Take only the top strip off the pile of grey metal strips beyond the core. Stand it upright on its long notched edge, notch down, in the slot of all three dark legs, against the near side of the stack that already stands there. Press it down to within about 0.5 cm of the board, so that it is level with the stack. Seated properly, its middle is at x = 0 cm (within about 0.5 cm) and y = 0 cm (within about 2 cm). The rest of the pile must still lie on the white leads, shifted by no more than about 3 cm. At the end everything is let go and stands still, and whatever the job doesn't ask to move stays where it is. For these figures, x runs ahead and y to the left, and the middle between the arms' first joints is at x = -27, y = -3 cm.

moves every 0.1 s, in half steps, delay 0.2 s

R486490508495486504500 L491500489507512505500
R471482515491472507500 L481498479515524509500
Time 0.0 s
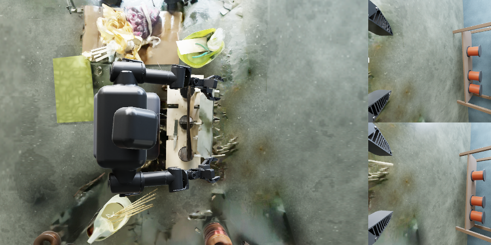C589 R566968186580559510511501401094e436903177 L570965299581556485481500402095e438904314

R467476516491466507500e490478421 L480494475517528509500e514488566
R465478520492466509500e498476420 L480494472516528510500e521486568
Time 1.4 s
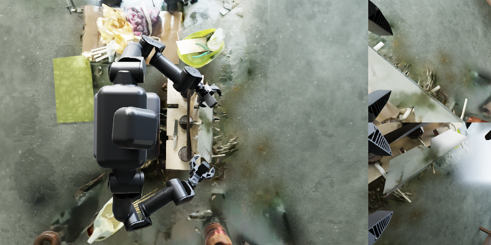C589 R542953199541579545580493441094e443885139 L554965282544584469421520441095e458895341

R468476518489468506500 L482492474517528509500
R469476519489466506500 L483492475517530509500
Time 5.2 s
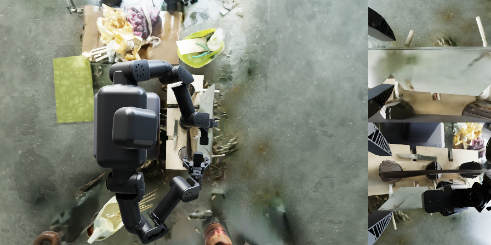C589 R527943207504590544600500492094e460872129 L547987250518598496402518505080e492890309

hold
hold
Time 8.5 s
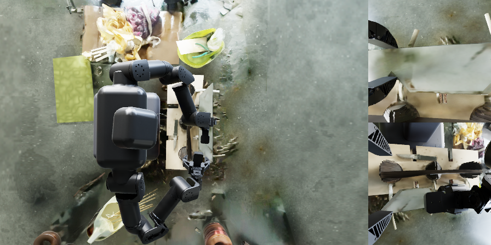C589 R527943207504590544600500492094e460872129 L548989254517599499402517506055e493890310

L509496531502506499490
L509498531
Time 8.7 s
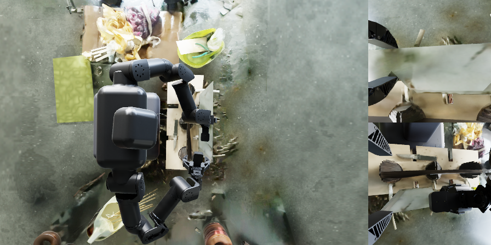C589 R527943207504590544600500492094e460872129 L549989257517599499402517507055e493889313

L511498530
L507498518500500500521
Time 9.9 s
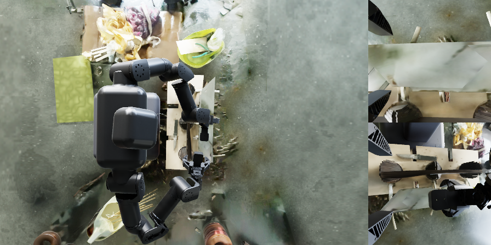C589 R527943207504590544600500492094e460872129 L548990254517598495402517507095e492890312

L499504486
L496506488
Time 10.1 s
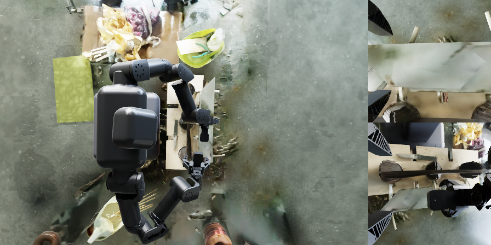C589 R527943207504590544600500492094e460872129 L548991253517598495402517507095e492890312

L497504487
L498504494
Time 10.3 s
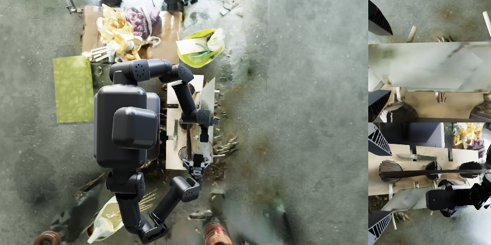C589 R527943207504590544600500492094e460872129 L548991252517598494402517507095e492890311

hold
hold
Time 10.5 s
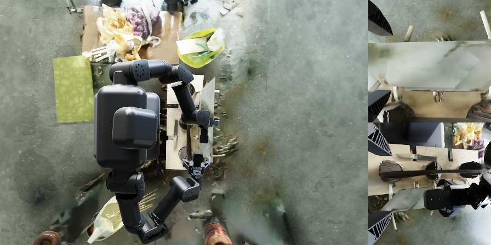C589 R527943207504590544600500492094e460872129 L548991251517598494402517507095e492890310

hold
hold
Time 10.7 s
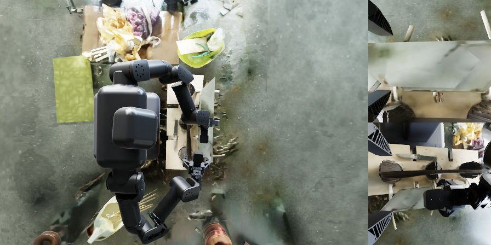C589 R527943207504590544600500492094e460872129 L548992251517598494402517507095e492890310

L497504500500496500500
L497508500501494502500
L496506501501496502471
L500502503500498500471
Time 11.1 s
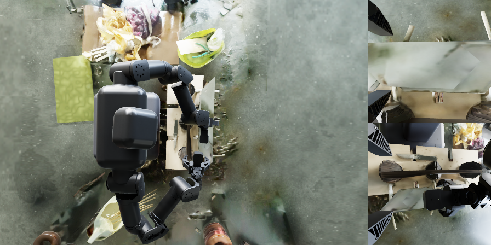C589 R527943207504590544600500492094e460872129 L547992251517598494402517505095e492891309

L500500503500500500475
L501500502500500500488
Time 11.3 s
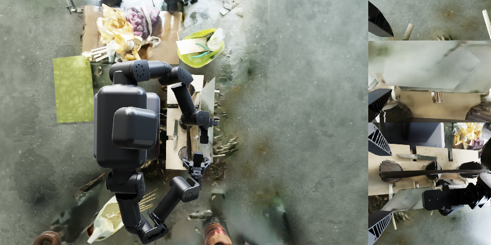C589 R527943207504590544600500492094e460872129 L547993251517598495402517504085e491891308

L501500502500500500488
L501500502500500500487
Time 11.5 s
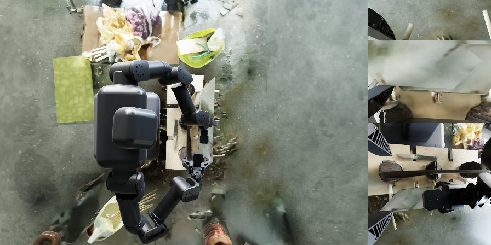C589 R527943207504590544600500492094e460872129 L547993251517598495402517504079e491891308

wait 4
L498488501
L496476501
L503458498500500497490
L508446494501500494490
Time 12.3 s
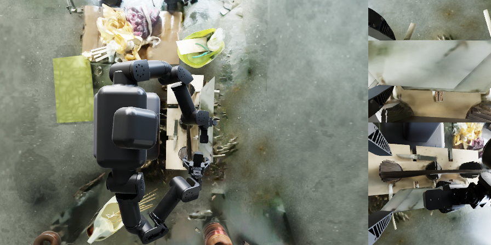C589 R527943207504590544600500492094e460872129 L546992252516599495401516504079e491891309

L510434497499504480490
L508428501498506471490
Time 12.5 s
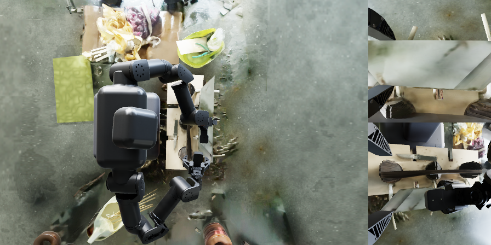C589 R527943207504590544600500492094e460872129 L546987252517598495401517503079e492890312

L501444504498508468490
L501458504497508464490
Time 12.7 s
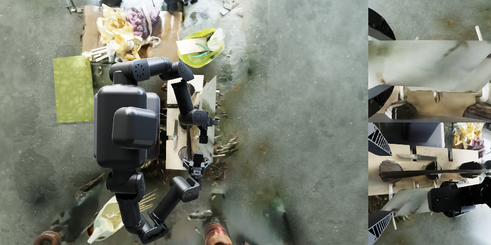C589 R527943207504590544600500492094e460872129 L548980252525597495403525504079e492890315

L497472505497508464490
L495476507498508466490
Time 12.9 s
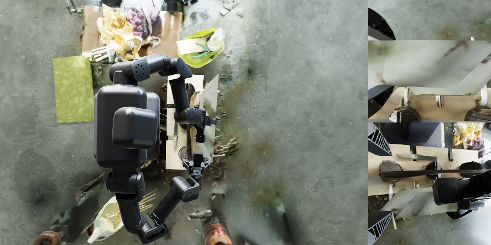C589 R527943207504590544600500492094e460872129 L550974253538592493408538507079e489890320

L495478507498506466490
L497480505497506464490
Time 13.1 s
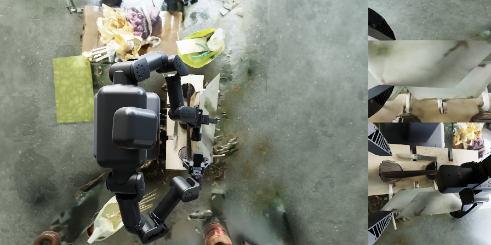C589 R527943207504590544600500492094e460872129 L550971254550586492414550509079e486891324

L494482505497504464490
L493482503495502465490
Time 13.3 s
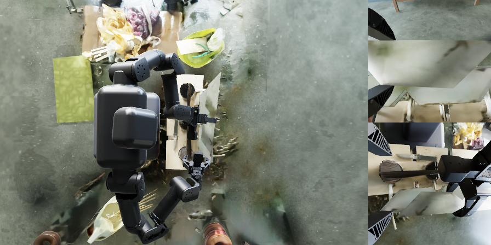C589 R527943207504590544600500492094e460872129 L551969255561579490422562510079e481893326

R504488527497504500489 L490486500493502469490
R508476555496506501489 L491488502496502473490e447518507
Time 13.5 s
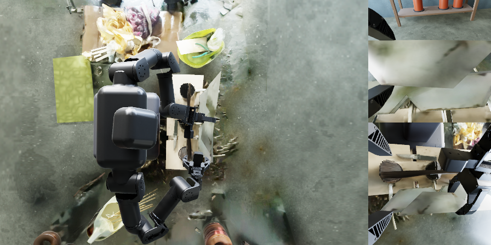C589 R527943207504590544600500492094e460873130 L551967256571569488431572510079e477895328

R506468575497504500490 L494490505498502476490
R509474569497506500483 L491492505497500477490
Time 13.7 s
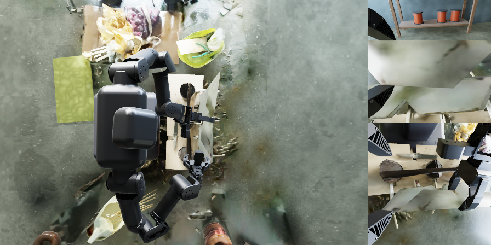C589 R528942209504591542599500489090e462874132 L550965255578561486440580509079e471897329

R510478574497504500487 L494488505496500475490
R512480570497504500491 L493490503497500477490
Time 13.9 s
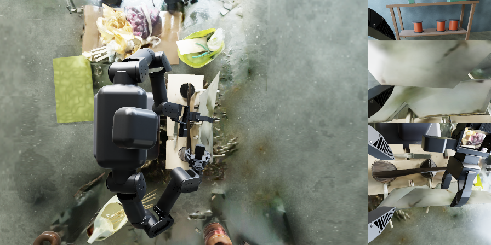C589 R529939216505591540599500487082e468878136 L549964256583553485448585509079e467898329

R512484570497504500484 L493490503497502477490
R513488571497504500487 L493488501496502475490
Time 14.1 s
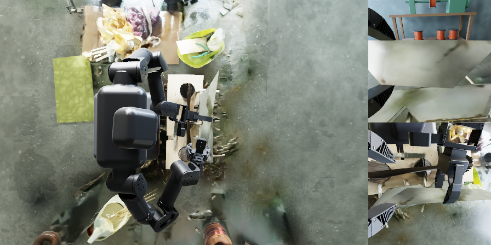C589 R530937223506592539599500484073e473880142 L549962256588545484455589508079e463899329

R512492570498502501490 L493490503496500475490
R516496569498500501486 L490492503496500475490
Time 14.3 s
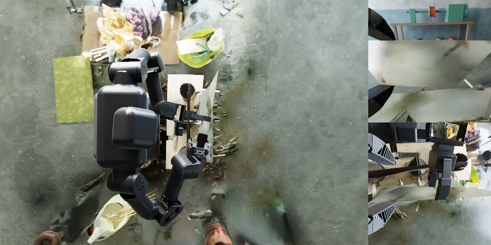C589 R531936230507592538598500482065e479882148 L548961256591537482464593507079e460900329

R519498569499500498489 L488494502496502475490
R517498566499502498492 L488496502497502477490
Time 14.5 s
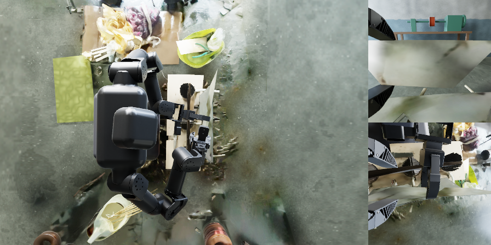C589 R532935238506592538598501482058e485883155 L548960257594528481473596505079e458900328

R517508563500500500492 L488496502496500475490
R521514565500500500494 L489496499496500475490
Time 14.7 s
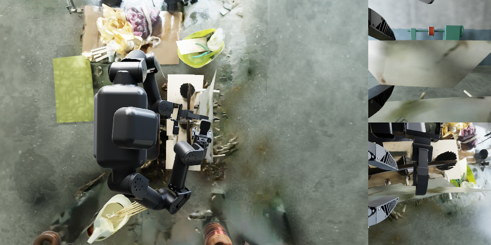C589 R534935245507593537598500482050e489884161 L546959257596519480482598504079e455901327

R518516557 L488502502497500480490
R512508537 L494502502497500487490
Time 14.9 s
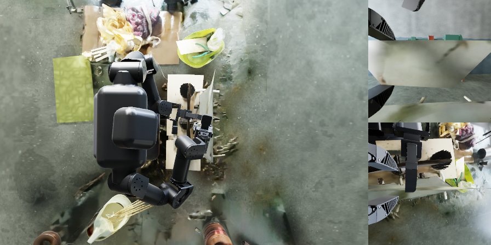C589 R536935252507592537598500482047e491885167 L545958257597509480491600502079e453902325

R511510527500500500495
R511512530500500500495 L500496497
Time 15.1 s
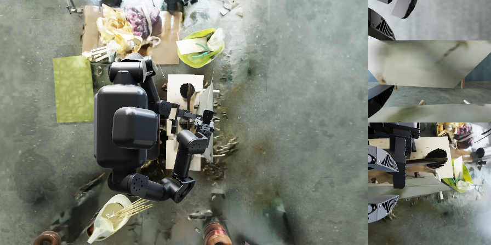C589 R538937257507592537598500481044e493885173 L544959257598503479498600501079e452903323

R508512529 L500494497
R507510522e497508528 L500494497
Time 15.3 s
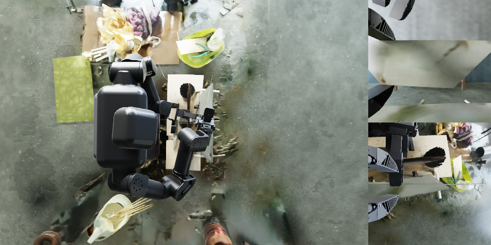C589 R539938260507592537598500481042e494885175 L544959257598502479498600501079e452903323

R507510518e494508525 L500496497
R498510517
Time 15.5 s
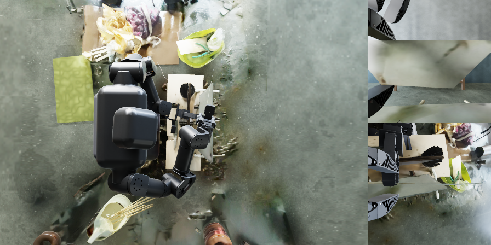C589 R540939262507593537598500481040e494886178 L544959257598502479498600500079e452903322

R501508514
R504506515
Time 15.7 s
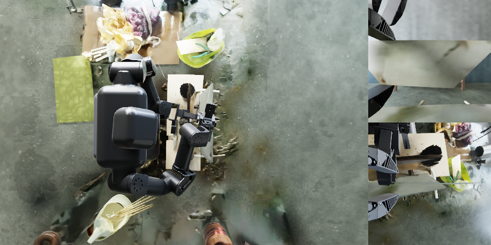C589 R541940264507593537598500482040e494887181 L544959257598501479499600500079e452903322

R504506512
R504506512
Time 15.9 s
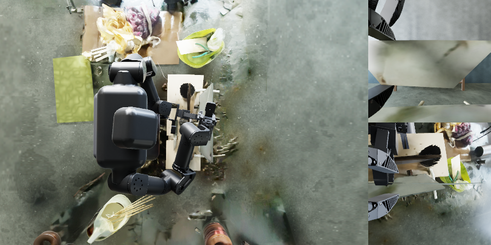C589 R541940265507593537598500482040e494887182 L544958257598501479499600500079e452903322

R502502509
hold
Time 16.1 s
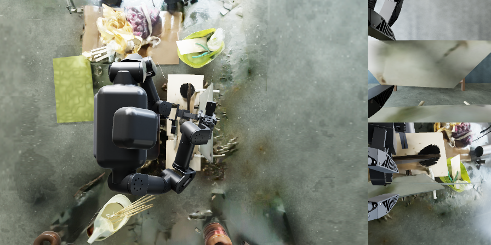C589 R541941266507593537598500482040e494887183 L544958257598501479499600500079e452903322

hold
hold
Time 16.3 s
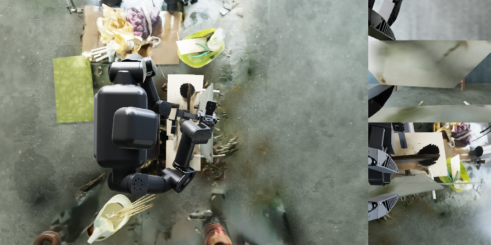C589 R542941267507593537598500482040e494887184 L544958257598501479499600500079e452903322

R499514506499498498491
R497526510499498498491
R493532511500498500493
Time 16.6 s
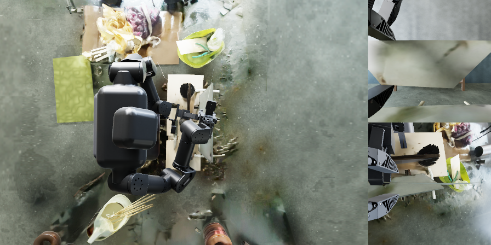C589 R542941267507593537598500482039e494887184 L544958257598501479499600500079e452903322

R495520507
R498514504498500501484
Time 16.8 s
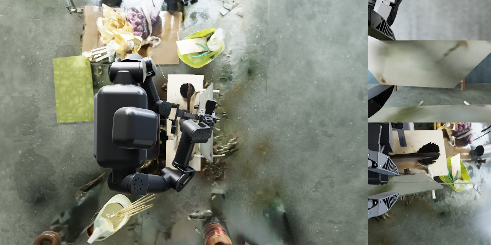C589 R542944268508593537598499483032e493888185 L544958257598501479499600500079e452903322

R502512506500500500485
R501514507500500500489
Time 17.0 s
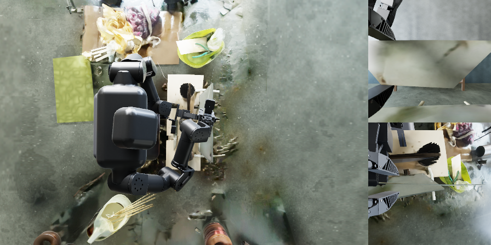C589 R541946269507593537598499483029e492888185 L544958257598501479499600500079e452903322

R498516504
R499514506
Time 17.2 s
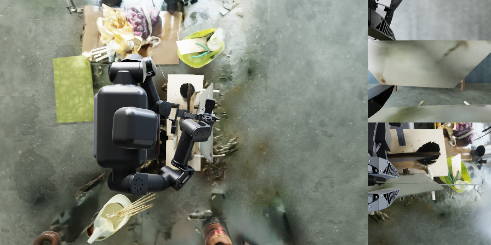C589 R542947270507593537599499483018e492889186 L544958257598501479499600500079e452903322

R499516506
R499510506
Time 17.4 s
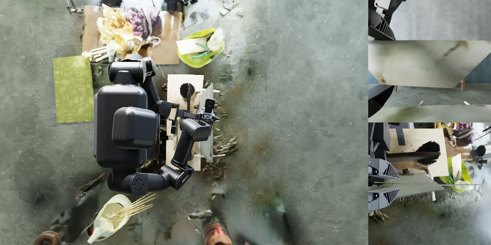C589 R542948270507593537599499483017e491889187 L544958257598501479499600500079e452903322

R498504501500500500483
R500500500500500500483
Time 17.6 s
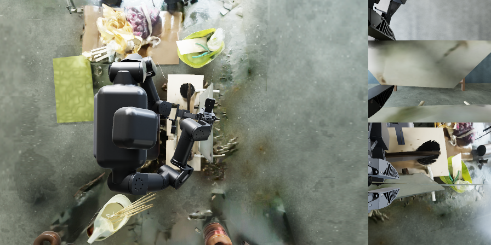C589 R542950271507593537598499483016e491889187 L544958257598501479499600500079e452903322

R500500500500500500490
hold
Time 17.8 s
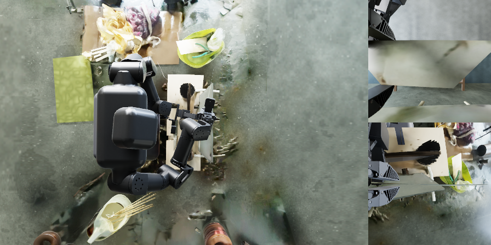C589 R542950271507593537598499483005e491890188 L544958257598501479499600500079e452903322

hold
hold
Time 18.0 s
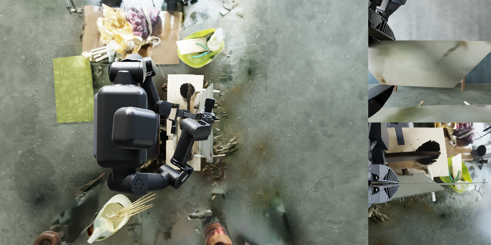C589 R541950271507593537598499483001e491890188 L544958257598501479499600500079e452903322

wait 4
L497500500500500500516
L496500501500500500516
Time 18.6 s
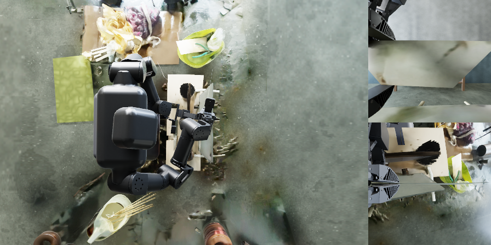C589 R541950271507593537598499483001e491890188 L544958257598501479499600500079e452903322

L469500512500516500514
L443502525501530502507
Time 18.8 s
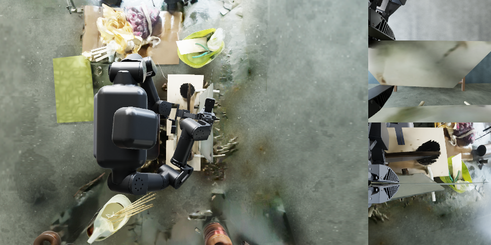C589 R542950271507593536598499483001e491890188 L544958257598501479499600500084e452903323

L434508542504526505500
L436500538501520504500
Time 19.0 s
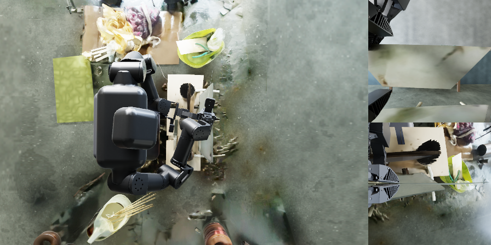C589 R542950271507593536598499483001e491890188 L541958258596500472500600500094e451901328

L447498530499516506500
R483506491501496502499 L449500538502512509500
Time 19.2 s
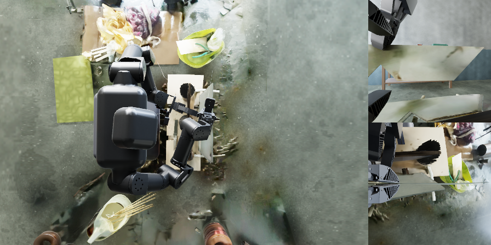C589 R542950271507593536598499483001e491890188 L534958262593501464499600501095e450898337

R465510482503494500499 L447496542503512510500
R462512482500494500499 L450502540506510511500
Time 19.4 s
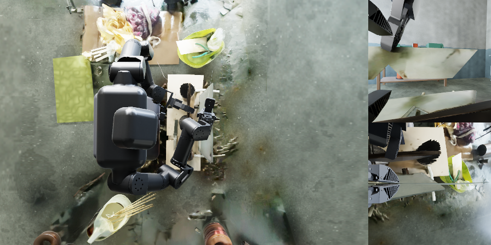C589 R541950270507593537599499483001e490890187 L529957266591503459498600502095e449894343

R462510484500494500499 L453498540506508511500
R462508482502494499499 L449496546506508513500
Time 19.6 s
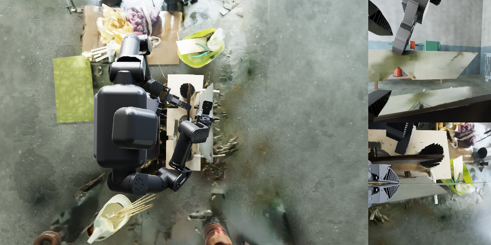C589 R538952268506593537599500485001e488891184 L524957271589506455494600503095e447890349

R465510479502494499499 L454498545506508513500
R465508482502494499499 L457496545506506513500
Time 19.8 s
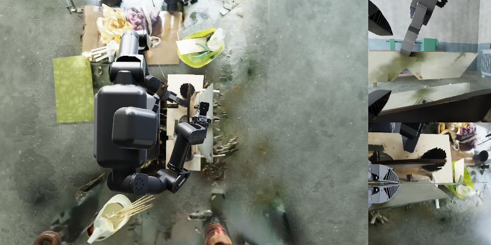C589 R534952266506593538599499487001e486892181 L519956275588510453491599506095e446886354

R462510482502494499499 L456496551507504515500
R463510483500494500499 L459498548506504513500
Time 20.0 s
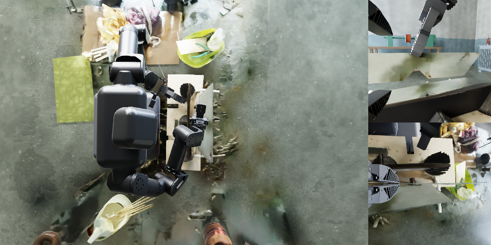C589 R531954264505592538599499489001e484893177 L515955280586515451487599508095e445880360

R466508483500494500499e486500473 L461496544506504513500
R469506484502494499499 L464496544507502512500
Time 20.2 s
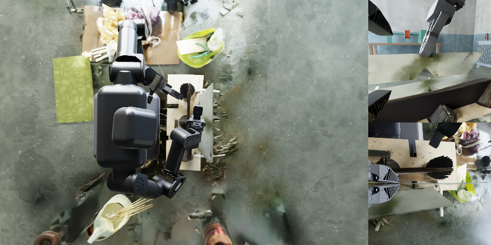C589 R527955262504592538600499491001e482893174 L511955285584520450483598511095e445875364

R470508485500494500499 L467500539507500512500
R474506490 L474500531504500512500
